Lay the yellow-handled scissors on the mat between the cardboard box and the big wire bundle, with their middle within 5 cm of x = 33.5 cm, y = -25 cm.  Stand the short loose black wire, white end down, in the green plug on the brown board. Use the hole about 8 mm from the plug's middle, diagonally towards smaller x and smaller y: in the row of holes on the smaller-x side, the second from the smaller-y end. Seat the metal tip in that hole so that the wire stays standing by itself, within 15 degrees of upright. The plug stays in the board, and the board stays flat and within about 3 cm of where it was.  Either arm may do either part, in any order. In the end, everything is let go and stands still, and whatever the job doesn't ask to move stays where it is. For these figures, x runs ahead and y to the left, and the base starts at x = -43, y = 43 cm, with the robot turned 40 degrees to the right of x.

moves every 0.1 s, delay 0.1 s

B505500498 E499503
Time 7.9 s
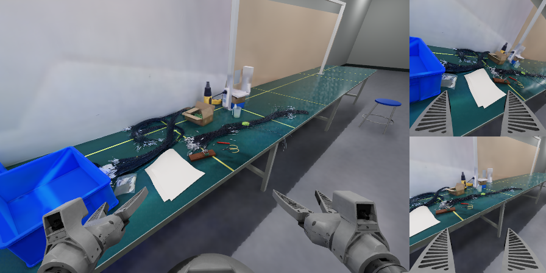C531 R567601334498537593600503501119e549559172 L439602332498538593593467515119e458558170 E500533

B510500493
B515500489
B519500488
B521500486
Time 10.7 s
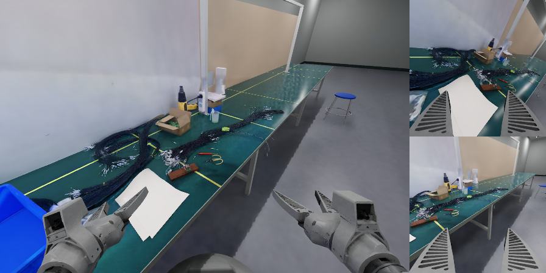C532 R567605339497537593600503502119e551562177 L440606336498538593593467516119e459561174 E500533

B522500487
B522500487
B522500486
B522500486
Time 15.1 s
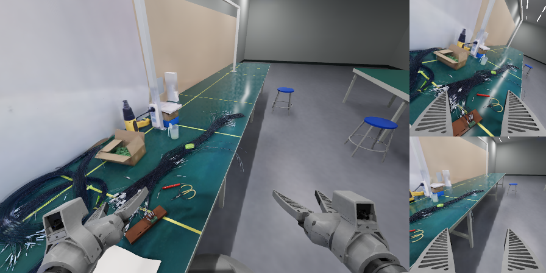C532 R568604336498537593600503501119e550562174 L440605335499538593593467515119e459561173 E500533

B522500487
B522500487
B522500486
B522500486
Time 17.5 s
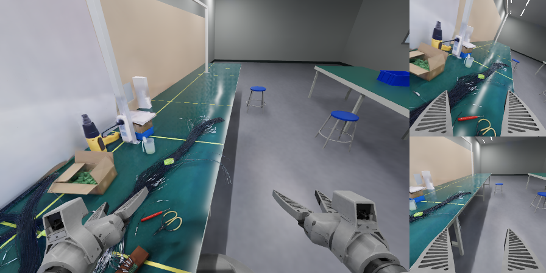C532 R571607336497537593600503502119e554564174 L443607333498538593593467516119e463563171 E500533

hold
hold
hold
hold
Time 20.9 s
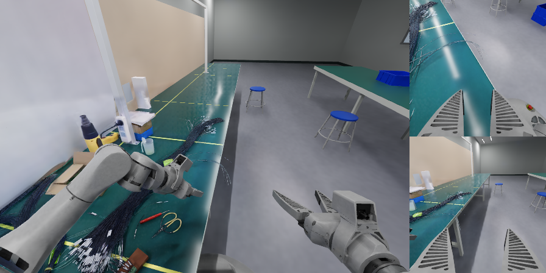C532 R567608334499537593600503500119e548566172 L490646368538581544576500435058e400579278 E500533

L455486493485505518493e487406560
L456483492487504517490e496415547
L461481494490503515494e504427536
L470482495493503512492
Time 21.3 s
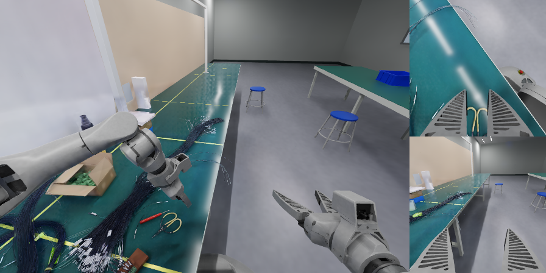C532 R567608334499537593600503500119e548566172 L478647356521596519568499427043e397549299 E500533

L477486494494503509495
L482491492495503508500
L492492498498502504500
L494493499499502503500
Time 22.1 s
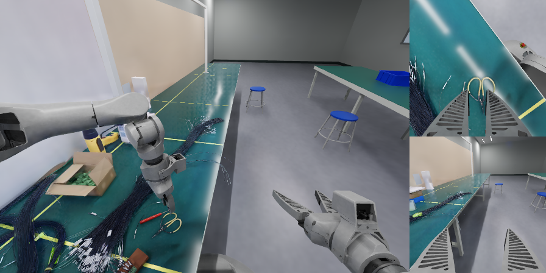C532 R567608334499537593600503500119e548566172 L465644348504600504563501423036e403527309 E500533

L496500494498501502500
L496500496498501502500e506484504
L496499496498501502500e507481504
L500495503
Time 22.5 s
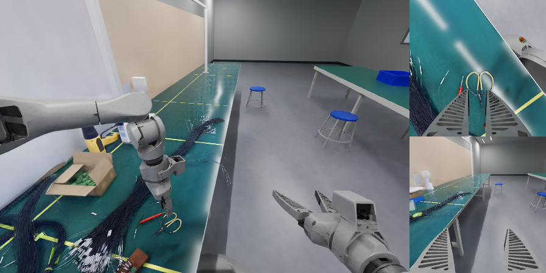C532 R567608334499537593600503500119e548566172 L463645345501600500562499422036e405523311 E500533

L500497502500501501500
Le505491502
Le503492501
L502497504
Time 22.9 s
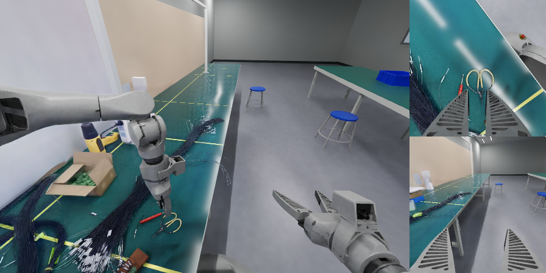C532 R567608334499537593600503500119e548566172 L462644345499600499561500421036e406520312 E500533

L503499502
L503499501
L503500501
L502500500
hold
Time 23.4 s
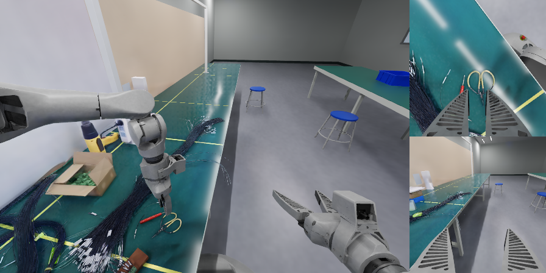C532 R567608334499537593600503500119e548566172 L462644345499600500561500421036e407519312 E500533

hold
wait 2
L503512499
L505522499
L504519497
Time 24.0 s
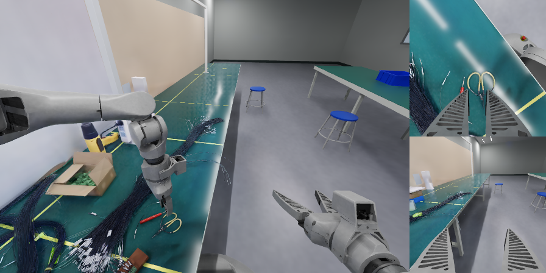C532 R567608334499537593600503500119e548566172 L463646346499600500561501421036e407520312 E500533

L503517497e508497505
L503517498e510493506
L505511505
L503509504
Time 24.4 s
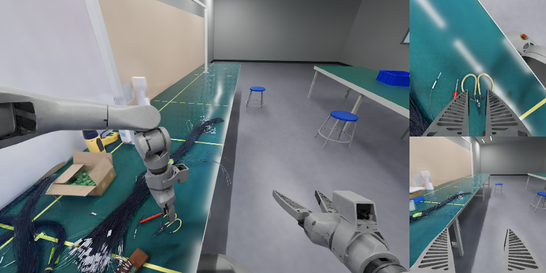C532 R567608334499537593600503500119e548566172 L465653344500600499561500421036e410521314 E500533

L500510500
L499510498e507494504
L499509499e509491504
L502502507
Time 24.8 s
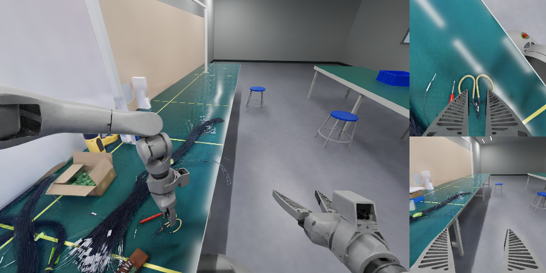C532 R567608334499537593600503500119e548566172 L465658343500600499561499421036e412521315 E500533

L500503504
L498506501
L498507500e506495502
L499505499e505494502
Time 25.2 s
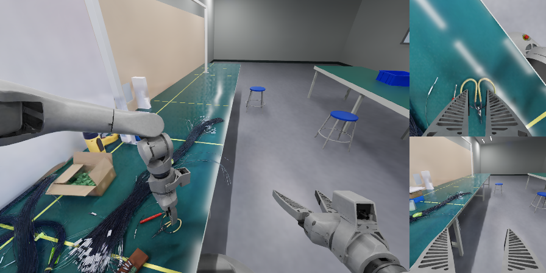C532 R567608334499537593600503500119e548566172 L465659344500600499561500421036e414520316 E500533

L501498504
L500498502
hold
hold
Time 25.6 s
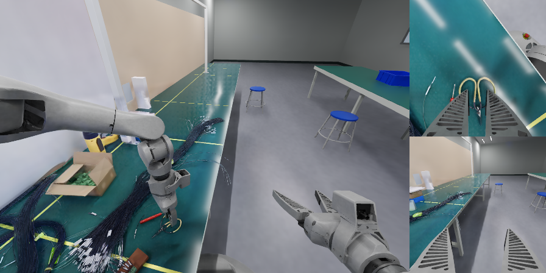C532 R567608334499537593600503500119e548566172 L466660345500600500561500421036e415519317 E500533

hold
L499502501
L499504502
L499506502
L499506499
L499505498
L499504499e505495502
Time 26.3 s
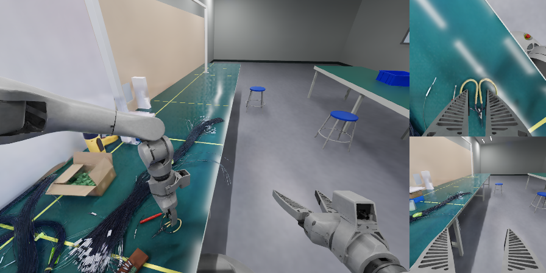C532 R567608334499537593600503500119e548566172 L465661345500600500561500421036e415520317 E500533

L499504499e505494502
L501500503
L500502501
L499503499
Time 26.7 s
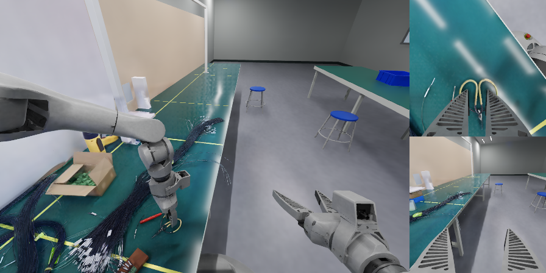C532 R567608334499537593600503500119e548566172 L465662345500600500561500421036e417519317 E500533

L499503499
L498504498
L498505498
L498505498
L499505498
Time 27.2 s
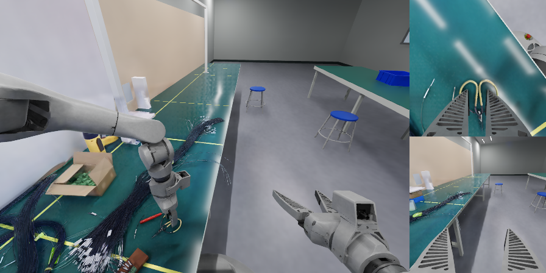C532 R567608334499537593600503500119e548566172 L466663346500600500561500421036e417519318 E500533

L500500500
hold
hold
hold
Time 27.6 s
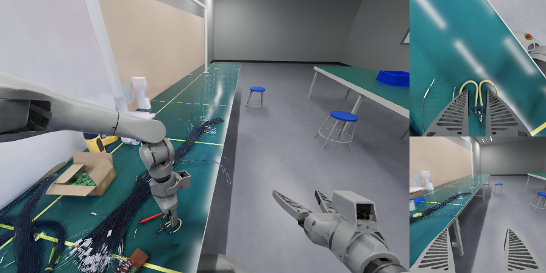C532 R567608334499537593600503500119e548566172 L466663346500600500561500421036e417519318 E500533

hold
L499501499
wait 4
L499501499500500500495
L499501500500500500495
L499501500500500500494
L499500500500500500494
L499500500500500500495
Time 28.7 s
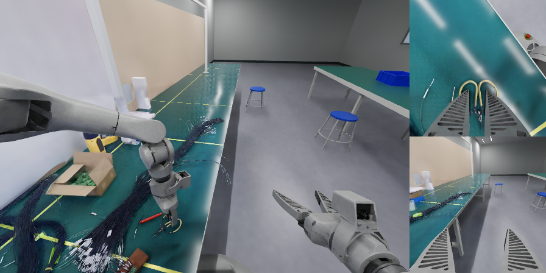C532 R567608334499537593600503500119e548566172 L466663346500600500561500421028e417519318 E500533

L500501500500500500494
L500501500500500500494
L500500499500500500494
L500500499500500500494
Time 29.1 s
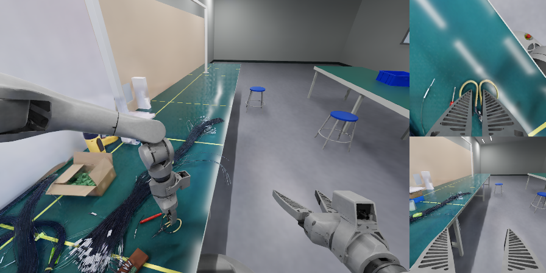C532 R567608334499537593600503500119e548566172 L465663346500600500561500421018e417519318 E500533

L500500500500500500494
L500500500500500500495
L500500500500500500495
L500500500500500500495
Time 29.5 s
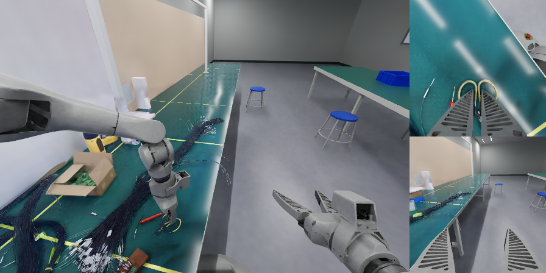C532 R567608334499537593600503500119e548566172 L465663346500600500561500421013e417519318 E500533

L500500500500500500495
L500500500500500500507
hold
hold
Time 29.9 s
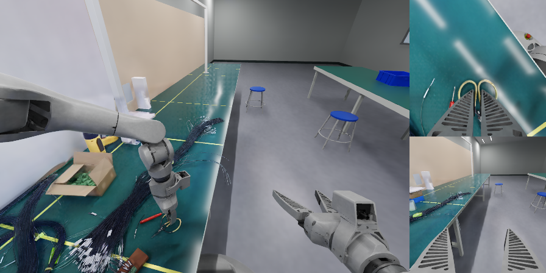C532 R567608334499537593600503500119e548566172 L465663346500600500561500421012e417519318 E500533

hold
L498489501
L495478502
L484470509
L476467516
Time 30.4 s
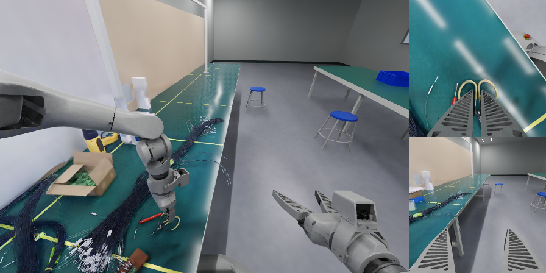C532 R567608334499537593600503500119e548566172 L464658346500600500561500421013e415516316 E500533

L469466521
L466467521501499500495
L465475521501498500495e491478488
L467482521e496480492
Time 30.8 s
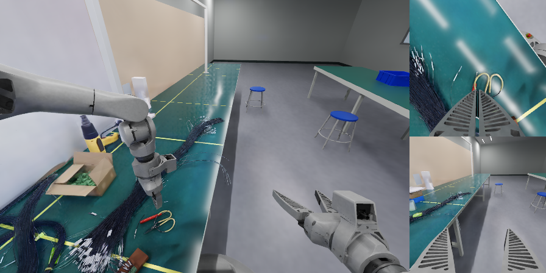C532 R567608334499537593600503500119e548566172 L451647352500600499561500421001e409509312 E500533

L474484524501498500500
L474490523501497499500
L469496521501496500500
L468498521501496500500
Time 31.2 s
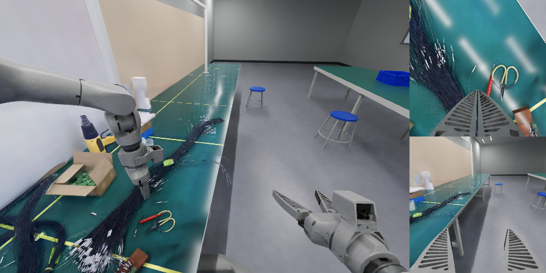C532 R567608334499537593600503500119e548566172 L439643360499600499564500423000e408504309 E500533

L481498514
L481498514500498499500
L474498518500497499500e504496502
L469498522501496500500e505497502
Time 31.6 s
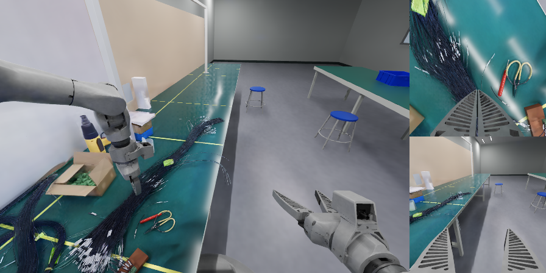C532 R567608334499537593600503500119e548566172 L429643365500600499566499425000e407504309 E500533

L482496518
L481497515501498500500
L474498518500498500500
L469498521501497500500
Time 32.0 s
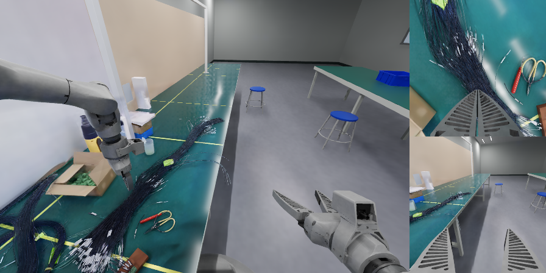C532 R567608334499537593600503500119e548566172 L419642371500600499569500428000e408504310 E500533

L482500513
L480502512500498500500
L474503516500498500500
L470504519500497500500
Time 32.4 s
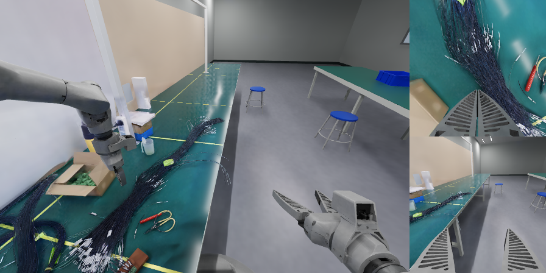C532 R567608334499537593600503500119e548566172 L410642377500600500572500430000e410507312 E500533

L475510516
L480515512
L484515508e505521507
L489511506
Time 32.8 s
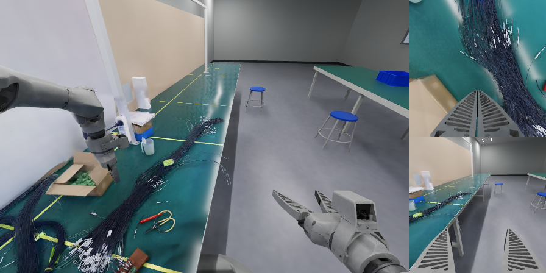C532 R567608334499537593600503500119e548566172 L400646383500600500573500432000e414513315 E500533

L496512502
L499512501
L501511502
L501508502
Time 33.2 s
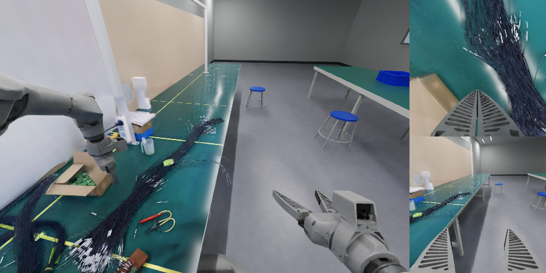C532 R567608334499537593600503500119e548566172 L397650384500600500573500432000e415518317 E500533

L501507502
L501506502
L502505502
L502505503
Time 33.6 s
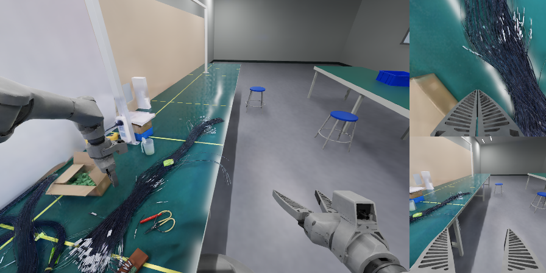C532 R567608334499537593600503500119e548566172 L397653384499600499573500432000e416520317 E500533

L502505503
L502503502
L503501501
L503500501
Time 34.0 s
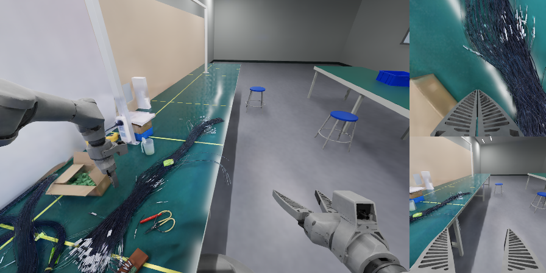C532 R567608334499537593600503500119e548566172 L396655384499600500573500432000e417522318 E500533

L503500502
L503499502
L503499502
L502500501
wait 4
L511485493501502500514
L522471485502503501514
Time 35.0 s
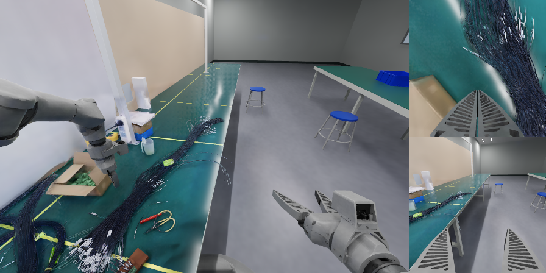C532 R567608334499537593600503500119e548566172 L398654384500600500572500431002e416520317 E500533

L525471482502504501528
L525481481502505501520
L526487480502505501511
L516491486501503501500
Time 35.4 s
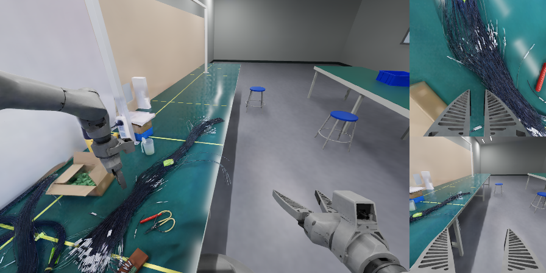C532 R567608334499537593600503500119e548566172 L410646377500600503567502426029e407509310 E500533

L518494487501503501500
L524497484502504501500e487499489
L529498480502505501500e486500489
L517502481500503502500
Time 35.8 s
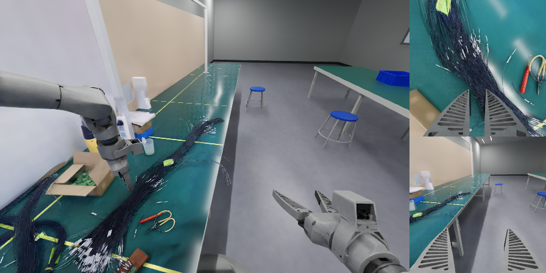C532 R567608334499537593600503500119e548566172 L420643372499600506563505423030e403506306 E500533

L519502481500504502500
L524501481501505501500
L529502477501505501500
L519502483501503501500
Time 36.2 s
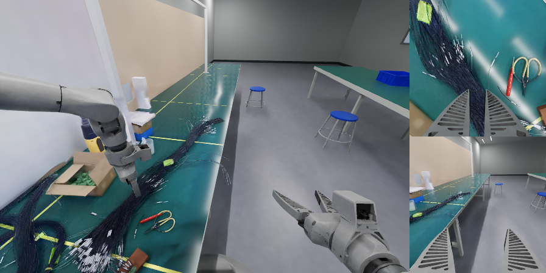C532 R567608334499537593600503500119e548566172 L430644366499600508558507419030e401506305 E500533

L519502482501504502500
L523502480501505502500
L528503477501505501500
L519502484501504501500
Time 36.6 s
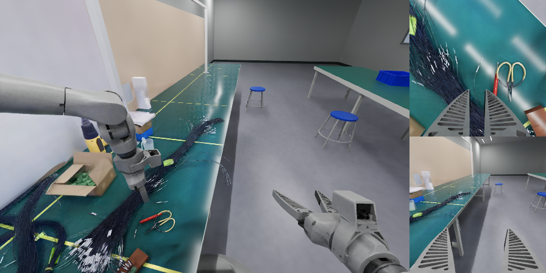C532 R567608334499537593600503500119e548566172 L440644359499599510554509416030e401507305 E500533

L518506484501504502500e509497507
L523510481501503502500e513498510
L527508484502504501500
L523511486501504501500
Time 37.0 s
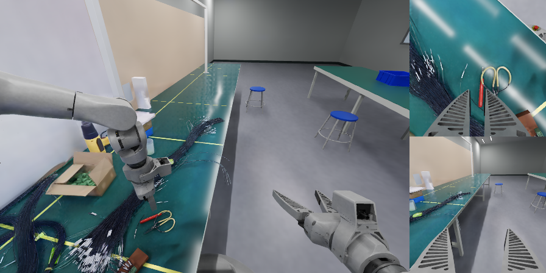C532 R567608334499537593600503500119e548566172 L449647352497599512550511414030e404507307 E500533

L519513486
L515512488
L512510491
L509507494
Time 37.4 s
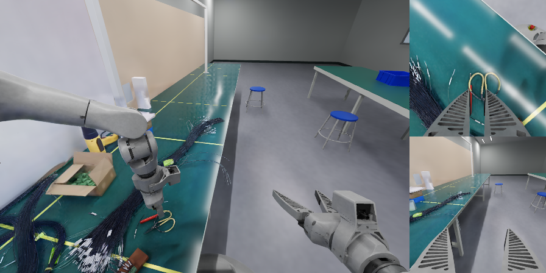C532 R567608334499537593600503500119e548566172 L456651347497599512548512413030e407509310 E500533

L506508496501502500500
L504508498
L502508498e505500504
L500507499e506500504
